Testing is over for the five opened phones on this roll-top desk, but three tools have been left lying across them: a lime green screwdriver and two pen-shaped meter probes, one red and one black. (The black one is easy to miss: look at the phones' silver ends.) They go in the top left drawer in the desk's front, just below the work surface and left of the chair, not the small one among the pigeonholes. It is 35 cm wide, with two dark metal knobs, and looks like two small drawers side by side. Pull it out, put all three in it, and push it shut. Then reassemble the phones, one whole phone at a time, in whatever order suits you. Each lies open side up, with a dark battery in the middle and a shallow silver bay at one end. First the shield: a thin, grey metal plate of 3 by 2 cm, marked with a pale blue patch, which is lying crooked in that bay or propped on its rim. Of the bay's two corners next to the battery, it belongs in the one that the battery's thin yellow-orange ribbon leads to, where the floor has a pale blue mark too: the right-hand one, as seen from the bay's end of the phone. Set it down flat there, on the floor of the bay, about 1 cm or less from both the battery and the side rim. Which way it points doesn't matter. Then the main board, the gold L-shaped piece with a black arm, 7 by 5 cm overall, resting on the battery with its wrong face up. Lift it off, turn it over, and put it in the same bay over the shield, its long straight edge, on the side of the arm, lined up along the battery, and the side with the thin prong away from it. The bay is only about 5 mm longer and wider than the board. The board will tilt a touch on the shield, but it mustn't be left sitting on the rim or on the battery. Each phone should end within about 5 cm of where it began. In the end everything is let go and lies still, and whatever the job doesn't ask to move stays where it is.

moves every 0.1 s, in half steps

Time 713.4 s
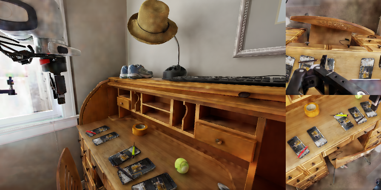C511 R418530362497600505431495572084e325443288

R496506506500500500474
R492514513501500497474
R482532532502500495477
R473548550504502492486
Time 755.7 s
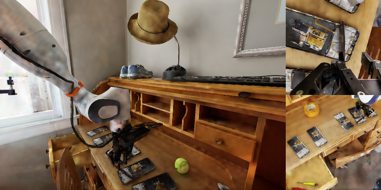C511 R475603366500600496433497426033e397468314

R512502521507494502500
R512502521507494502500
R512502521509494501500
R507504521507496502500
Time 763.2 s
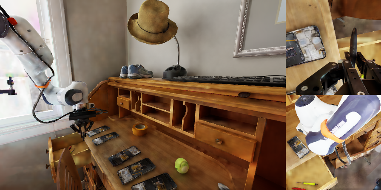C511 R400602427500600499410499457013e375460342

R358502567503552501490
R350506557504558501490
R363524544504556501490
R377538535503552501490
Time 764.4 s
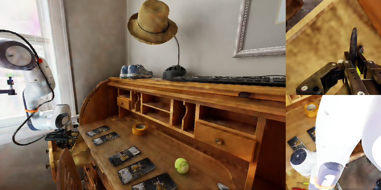C511 R367642434499600499400499497013e368483369

R505620532
R507590532
R510558528
R509538526
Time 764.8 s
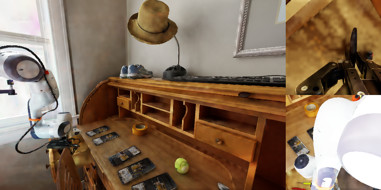C511 R366653435498600499400498497013e369493374

R510526522
R507520519
R505518515
R505518513
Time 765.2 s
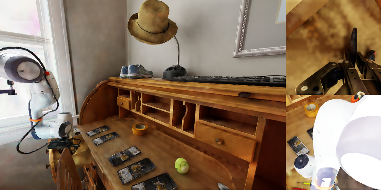C511 R367654436498600499400498497013e369494375

R505518513
R507518513
R504518511
R503514509
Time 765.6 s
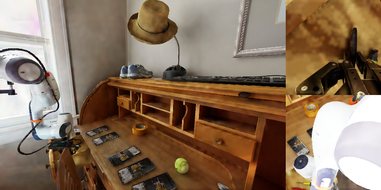C511 R367655437499600500400499497013e368496376

R502508506
R501502504
hold
R499496498
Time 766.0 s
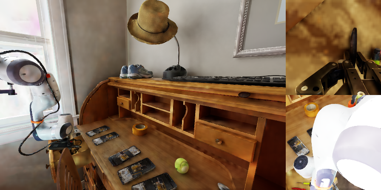C511 R368657438500600500400500497013e368497376

R499496498
R499496496
R499496496
R499496496
R499496496
R499496496
R499496496
R499496496500500500520
R499496496500500500520
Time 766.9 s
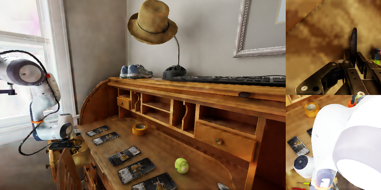C511 R368657438500600500400500497017e368497376

R499488496500500500520
R499482496500500500511
R501454497
R501428497
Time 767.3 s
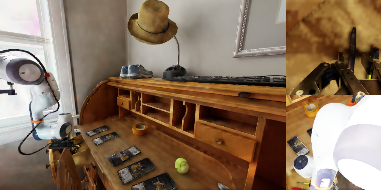C511 R368655438500600501400500497033e368495375

R499390496
R497358492
R495336485
R495324479494504502500
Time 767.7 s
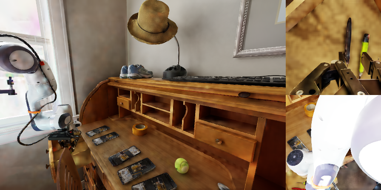C511 R368637441501600503400501497033e367483370

R472346468499520503500
R449372457503534503500
R407418439510558503500
R374454432517578500500
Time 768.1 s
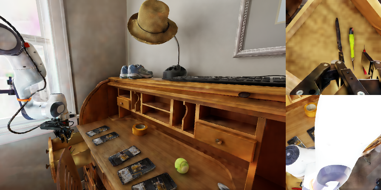C511 R361620438502600507401501516033e360468361

R363478429520586497500
R394486444516570497500
R405484453513566493500
R436480469513554493500
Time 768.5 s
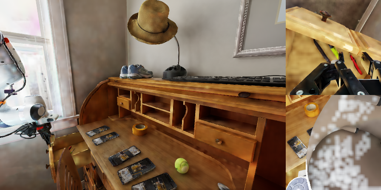C511 R343620429507599513413500549033e341463361

R442492474514556491500
R457498481511544494500
R443514476512552492500
R458556483511542490500
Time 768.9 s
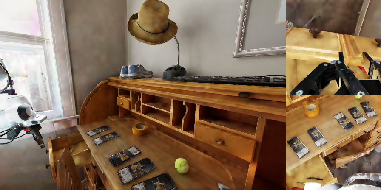C511 R334619425514598516428499569033e323463360

R471598491511534488500
R492638503511520488500
R516664516508510487500
R535654532506504487500
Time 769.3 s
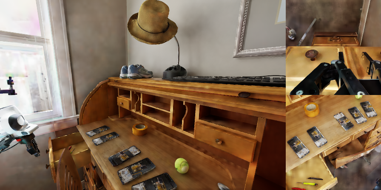C511 R329634421520596518436499577033e307475364

R543638544507502489500
R535602545506500492500
R527572541
R518544534
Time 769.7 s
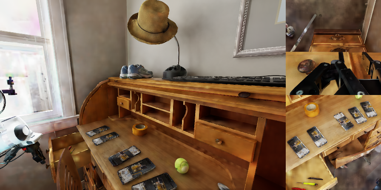C511 R333647425524595520436500576033e302489372

R514526527
R509518520
R509514514
R508516510
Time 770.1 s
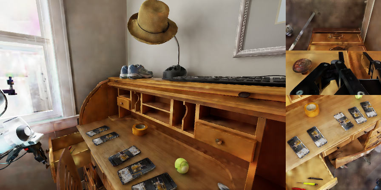C511 R334648427524595521436499577033e302491373

R507516508
R504514505
R501510502
R498504501
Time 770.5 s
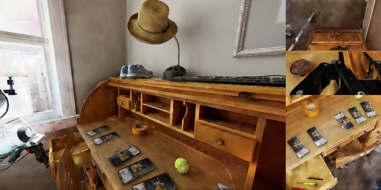C511 R335650428524595521436499577033e302493374

hold
R497496499
R499496496
R499496496
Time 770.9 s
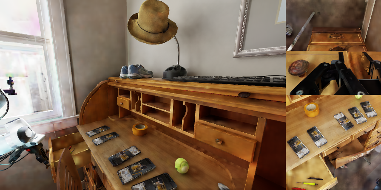C511 R335650428524595521436500577033e303494374

R499496496
R499496498
R499496498
R499496498
R499496498
R502496499
R504496501
R513498508
R522498514
R538498531501502497500
R552500545503500497500
R571502562506500494500
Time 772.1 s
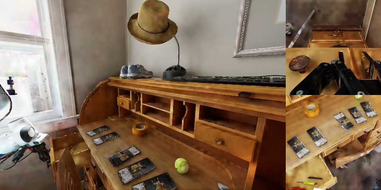C511 R339650430524595521436499577033e305494375

R591502578509500488500
R606504592510500486500
R616506601513498483500
R619508604513498483500
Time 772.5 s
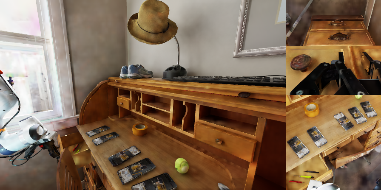C511 R350649440528593524437499578033e310497378

R619510604515498482500
R617512605512498481500
R617512603512498481500
R608512598512496481500
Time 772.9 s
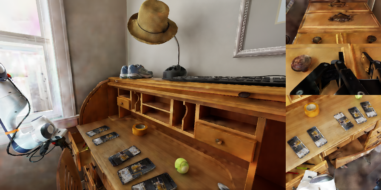C511 R365649451534590529437499578033e315503381

R600512592511496483500
R579512574510496486500
R561512559507496489500
R544512546504496492500
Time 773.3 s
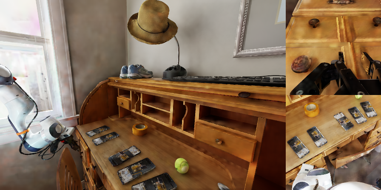C511 R375649460538587532437498578033e319508384

R534512537502496493500
R528512531502496493500
R523512528502496495500
R522512526502496495500
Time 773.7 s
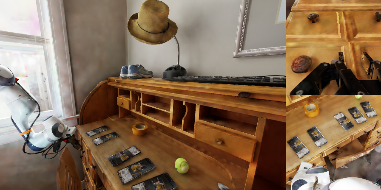C511 R377649462538587532437499578033e320509384

R522512526501496496500
R521512524501496496500
R519512525
R517512524
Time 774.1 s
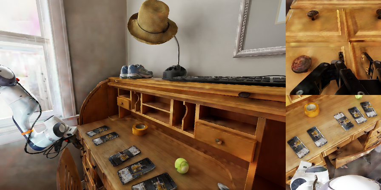C511 R379649463539586532437499578033e321510384

R516512522
R513512519
R513512519
R513510519
R513510519
R513510519
